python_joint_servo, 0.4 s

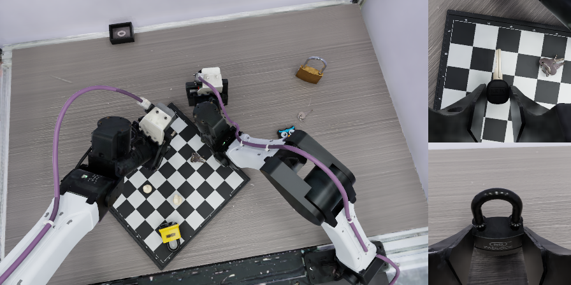R joints 37 136 75 51 41 6, 522 -39 42, 99 -6 -14, -6 -100 0, 54. L joints -26 92 53 -5 15 14, 350 95 90, 51 -54 -67, -72 -69 1, 26. Camera 152 0 755, 26 -4 -96, -16 -99 0
right.servo_j([0.649, 2.379, 1.303, 0.896, 0.707, 0.112])
right.gripper.move(0.054)
left.servo_j([-0.459, 1.600, 0.928, -0.090, 0.264, 0.236])
left.gripper.move(0.026)

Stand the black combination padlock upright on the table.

right.servo_j([0.640, 2.402, 1.300, 0.962, 0.730, 0.101])
right.gripper.move(0.013)
left.servo_j([-0.459, 1.600, 0.928, -0.090, 0.259, 0.236])
left.gripper.move(0.000)
